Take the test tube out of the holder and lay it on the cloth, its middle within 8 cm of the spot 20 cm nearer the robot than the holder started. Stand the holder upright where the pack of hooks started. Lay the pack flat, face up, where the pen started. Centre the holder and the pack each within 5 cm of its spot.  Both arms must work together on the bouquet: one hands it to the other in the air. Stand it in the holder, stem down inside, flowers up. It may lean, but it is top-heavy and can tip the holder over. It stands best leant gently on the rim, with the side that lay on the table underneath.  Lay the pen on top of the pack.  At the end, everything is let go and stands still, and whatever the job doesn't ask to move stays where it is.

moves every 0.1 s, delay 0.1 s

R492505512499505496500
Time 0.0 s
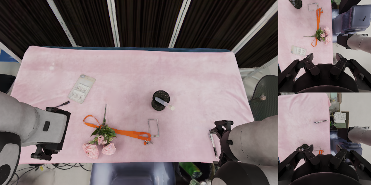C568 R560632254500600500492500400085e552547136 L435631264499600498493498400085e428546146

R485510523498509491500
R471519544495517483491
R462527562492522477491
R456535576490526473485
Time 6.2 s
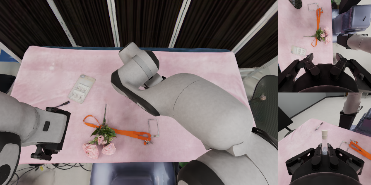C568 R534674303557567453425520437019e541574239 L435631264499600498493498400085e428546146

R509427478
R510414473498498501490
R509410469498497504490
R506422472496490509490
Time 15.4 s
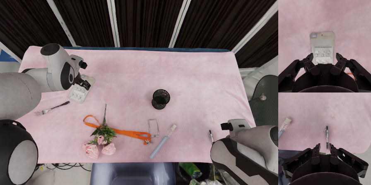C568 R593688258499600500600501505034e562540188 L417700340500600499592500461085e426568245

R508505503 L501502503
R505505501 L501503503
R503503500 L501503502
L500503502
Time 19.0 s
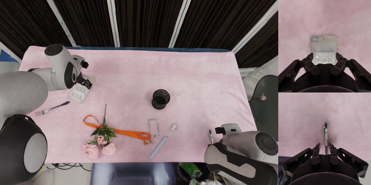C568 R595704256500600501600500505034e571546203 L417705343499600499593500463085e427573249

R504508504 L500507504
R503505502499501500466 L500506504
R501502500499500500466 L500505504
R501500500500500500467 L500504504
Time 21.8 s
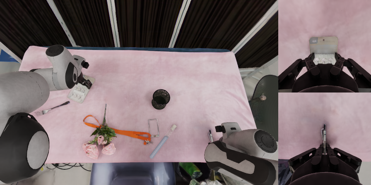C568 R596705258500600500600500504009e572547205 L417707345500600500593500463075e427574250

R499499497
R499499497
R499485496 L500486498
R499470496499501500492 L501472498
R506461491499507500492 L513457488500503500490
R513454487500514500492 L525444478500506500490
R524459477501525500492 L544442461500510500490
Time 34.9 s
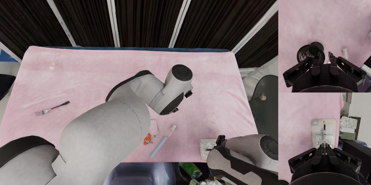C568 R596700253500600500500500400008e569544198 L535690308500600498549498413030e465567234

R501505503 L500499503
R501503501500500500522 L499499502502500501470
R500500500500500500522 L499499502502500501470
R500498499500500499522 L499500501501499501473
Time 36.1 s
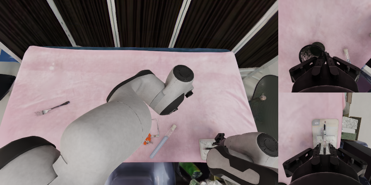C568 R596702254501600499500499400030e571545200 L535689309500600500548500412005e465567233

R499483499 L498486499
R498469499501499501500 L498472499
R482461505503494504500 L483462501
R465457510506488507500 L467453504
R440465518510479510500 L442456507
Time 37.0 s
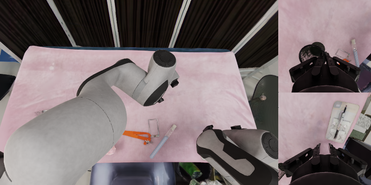C568 R574689265486598513526517405030e558540190 L513677317497600502550503413005e455558229

R409491535515466518506 L412489501498502497495
R409491540515466518507 L416491502499502497495
R409493543516467519500 L417492503500502496495
R408496544515467519500 L418492504500502496495
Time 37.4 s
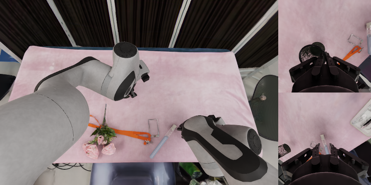C568 R547685274465592519553536423037e554540191 L483675321496600500550502414005e445553227

R406499544515467519500 L418492505500502496495
R406500544515467519500 L418493505500502496495
R404499545516467520500 L419494506500502496495
R403498545516467521505 L420498507500502496495
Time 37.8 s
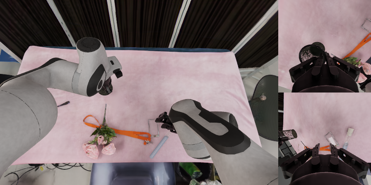C568 R521682284445582517568555452038e553543200 L456675326496600500550502414005e438552226

R403497546516467521505 L421501508500502496495
R403497546516468521506 L429505509500502496495
R402498546516468521500 L436509511500502496495
R410507537513474518500 L458520511501502496495
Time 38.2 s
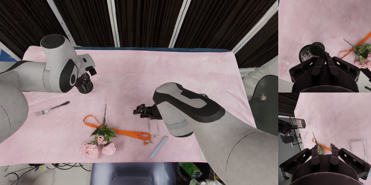C568 R495680295429570506569571486043e553550215 L429676328496600499550501414005e431552227

R418516529509481515500 L476529512501502496495
R438521518506489511500 L494531510501502496495
R454520511503493508500 L504529509500502496495
R472513509503497505500e493520519 L507522508500502496495
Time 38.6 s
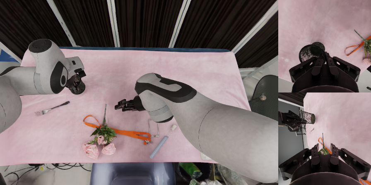C568 R474684302421561497561579504044e551560228 L419683329496600499550502414005e428555231

R484504509503499504500e496511510 L507515508501502496495
R490497509503499504500 L507507508501502496495
R492494509503500504500 L507502507501502496495
R493495508503500504500 L506499506501502496495
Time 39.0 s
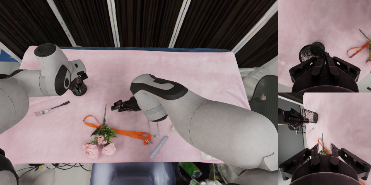C568 R470688302421561496561579505044e550564232 L419688330496600499550501414005e428557234

R493495506503500504500 L506498506501502496495
R493496505502500503500 L506499506501502496495
R494498503 L505499505501502497495
R495499501 L503500503
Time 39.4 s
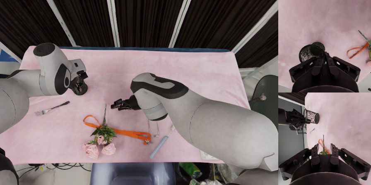C568 R469687304420560497560580507044e550564232 L420688331498600500550501413005e428557235

R496500500 L502501501
R498500500
hold
hold
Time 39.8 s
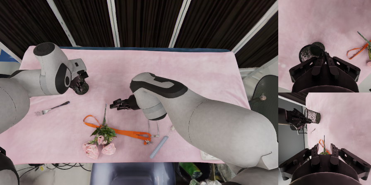C568 R468687304419559497559581507044e550565232 L421688331500600500549500413005e428558235

hold
hold
hold
hold
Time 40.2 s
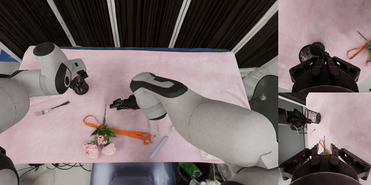C568 R468687304419559497558581507044e550565233 L420688331500600500549500413005e428558235

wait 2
R491506496
R482512493499499501500
R471521491
R462529492
R464530496
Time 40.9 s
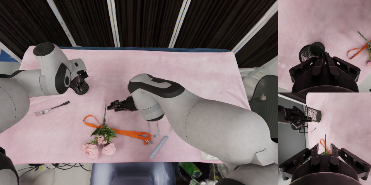C568 R464688302418557496557582507044e549567234 L420688331500600500549500413005e428558235

R469527500
R477521503
R483516505
R490510506502501498500
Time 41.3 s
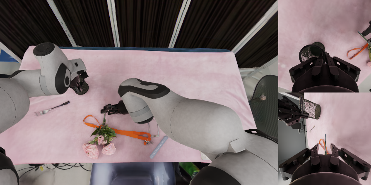C568 R455695300418557494556582506044e545572238 L420688331500600500549500413005e428558235

R495507505502501498500
R497504504502501498500
R498504503502501498500
R499504503502501498500
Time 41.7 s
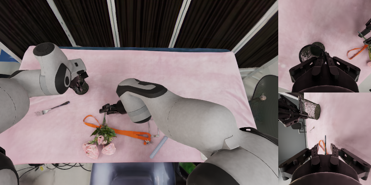C568 R453697301418556495556582507044e544574239 L420688331500600500549500413005e428558235

R499504502502501498500
R498503501501501498460 L499500500500500500525
R498503500501500499460 L499500500500500500525
R498502500500500499460 L499500500500500500525
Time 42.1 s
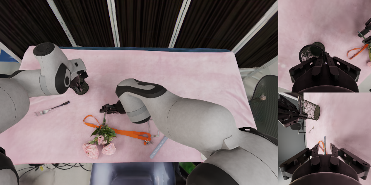C568 R453697301419558496557582507034e544574239 L420688331500600500549500413012e428558235

R499501501500500500473 L500500500499500500512
R500500501500500500487
R501500501500500500495
hold
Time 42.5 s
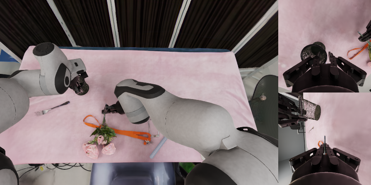C568 R452698301419558496558581508004e543574239 L420688332500600500549500413030e428558235

hold
hold
hold
hold
hold
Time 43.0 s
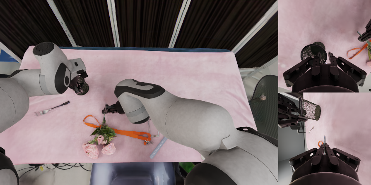C568 R452698301419558496558581508003e543575239 L420688331500600500549500413030e428558235

hold
R502485500 L500488500
R502471501 L500476500
R502456503499506500497 L502452500500498499500
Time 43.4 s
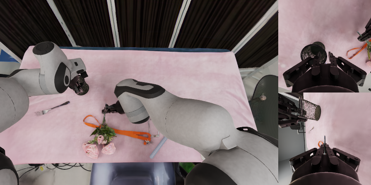C568 R452697302419558496558581508003e543574239 L420687332500600499549499413030e428557234

R502445504497511501497 L504431499500497497500
R502445507495522501497 L514422493499493493506
R504452506493529501497 L524422487499489490506
R505461506491534501497 L542438476498487488509
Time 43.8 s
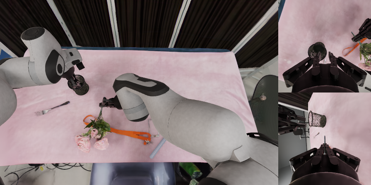C568 R451684308418556508556583498003e543568235 L422671333504600497551496414034e428553229

R505466505490536502497 L556454467497485487500
R505470506492533502497 L554469455496484487508
R504473507493529502497 L544478445495484487500
R503478507495522501497 L521489437496485488508
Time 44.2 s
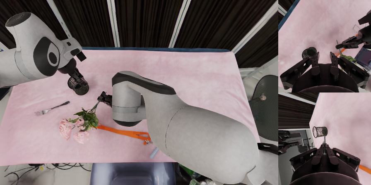C568 R451675313424556534547583470003e542563229 L438656327519598495560485421042e429547219

R501481507497516501497 L503495432497485490500
R500486505499509500497 L497510443498488493500
R501491503500505500497 L498522455499491496500
R502493502 L505533471501494498500
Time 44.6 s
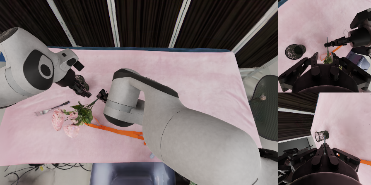C568 R451672314430557544540582459003e540561227 L441656312530595493566474430048e429543210

R503494501 L510539482501497500500
R502493500 L511536489
R502493500 L511531494
R501493499 L508521498
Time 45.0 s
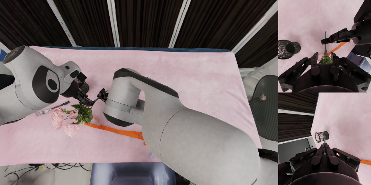C568 R452672315431557544540582458003e540561227 L443665306531595494568473432048e429543209

R501494499 L504513499
R501496498 L501507499
R501499498 L500504499
R502501497 L500503499
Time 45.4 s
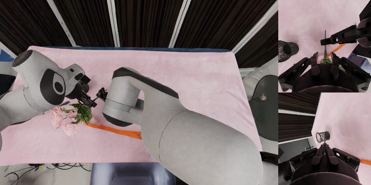C568 R451669315431556546540582459003e539560226 L445669306531595493568473432048e430544211

R502503497 L500503497
R502503497 L500503496
R501502498 L500502497
L500500498
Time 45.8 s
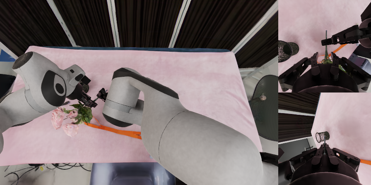C568 R452670315431557545540582459003e539560226 L445670306531595495568474432048e430544211

L499498499
L499497499
R499498500 L499497499
L499497499
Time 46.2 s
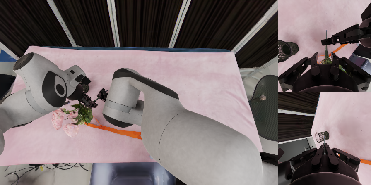C568 R452670314431557545540582459003e539560225 L445670306531595495568474432048e430544211

L500497499
L500497499
L500498499
L500498499
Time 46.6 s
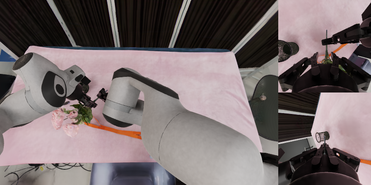C568 R452670315431557545540582459003e539560225 L444670306531595495568474432048e430543211

hold
hold
hold
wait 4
L500500500500500500460
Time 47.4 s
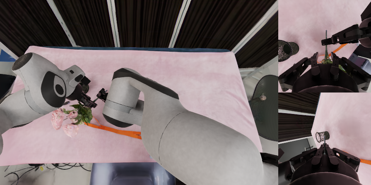C568 R452670314431557545540582459003e539560225 L444670306531595495568474432048e430543211

L500500500500500500460
L500500500500500500460
L500500500500500500470
L498500502501499500486
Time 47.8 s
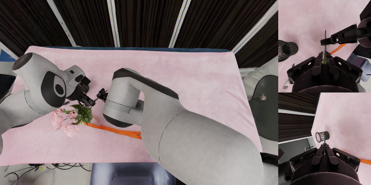C568 R452670314431557545540582459003e539560225 L445669305531595494568473432012e430543210

L497502503501499500491
L497502503501499500492
L497502503501499500493
L497502503
L497502503
L497502503
L497502503
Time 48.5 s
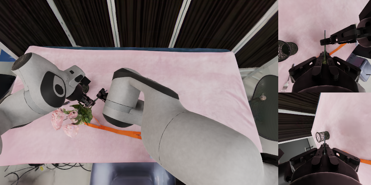C568 R452670314431556545540582459003e539560225 L445669305532595494568473432007e430543210

L497502503
L497502503
R500501500500500500540 L497502503
R500501500500500500540 L497502503
R500501500500500500540 L497502503
R500500501500499500534 L499502501
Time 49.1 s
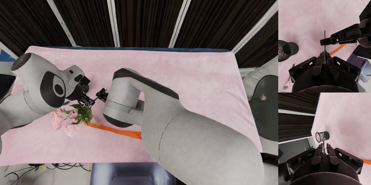C568 R452670314431557545540582459022e539560225 L444669306531595496569474432007e430543210

R500500501501499500523 L502502499
R500500501501499500511 L504501499
L504501499
L503501499
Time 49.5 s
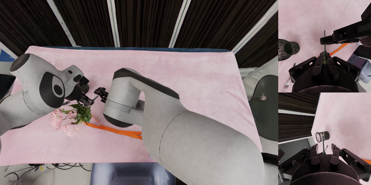C568 R452670314431556545540582459050e540560225 L444669306531595496569475432007e430543210

L503501499
L503501500
L502501500
hold
hold
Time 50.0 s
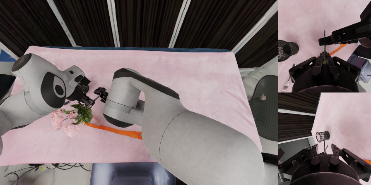C568 R452670314431556545540582459050e540560225 L445670306531595496569474432007e430543210

R509495495
R517488490 L499499501
R532475481 L499499502
R543463472 L499499502
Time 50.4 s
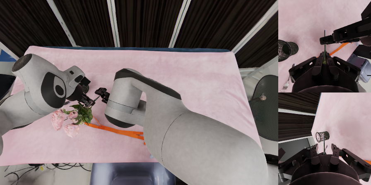C568 R454669314430556545541582460050e541558223 L445670306531595495569474432007e430543210

R546458468499501500513 L494496507499505505493
R545458466499502500513 L488494512498509510493
R536469470499501499533 L478490521496516518493
R527480474499501499522 L471487530494520524493
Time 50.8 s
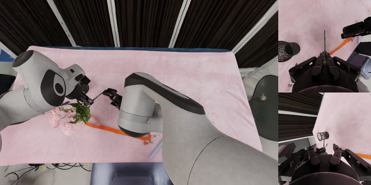C568 R466660308430556545540583461064e545549212 L442669307526596493565477428007e430544212

R515489482498501500520 L468486536493523528493
R507495489498501500508 L468486541493525529493
R501497495 L468487542494525530493
R499497499 L467487542494525531493
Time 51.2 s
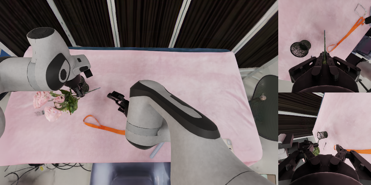C568 R471657302431557546541582461085e546544202 L432663315496599484548488413007e431547218

R498496500 L465486542494525531493
R498496501 L465484542494526531493
R498496501 L465482542494527531493
R499496501 L465480542494528531493
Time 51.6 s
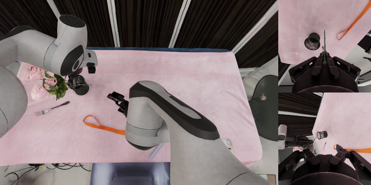C568 R471657302431557545541582459085e546544202 L422660326461591484526494404007e434552227

R500496502 L466480541494527530493
R500497502 L467479540494527530493
R500498502 L472483535495523526493
L477486529495520522493
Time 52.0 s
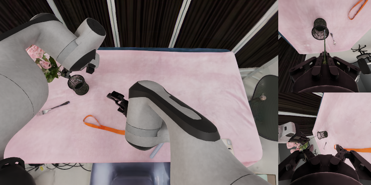C568 R471656302431557545540582459085e546544202 L411655337433574494500492400007e438557233

L486497520497514515493
L492506514498509510493
L497505510500505505493
L500502509501504503493
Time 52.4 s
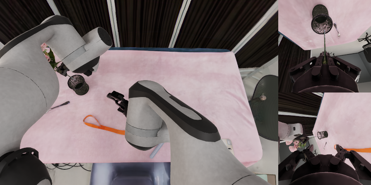C568 R471656302431557545540582459085e546544201 L406656342423564500490487401007e439560236

L501496510502504503493
L501493509502504503493
L501492509502503502493
L502492508502503502493
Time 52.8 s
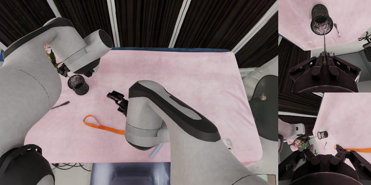C568 R471655302431557545540582459085e546544201 L406658342422563500489486402007e440561237

L502494507502503502493
L501496504
hold
hold
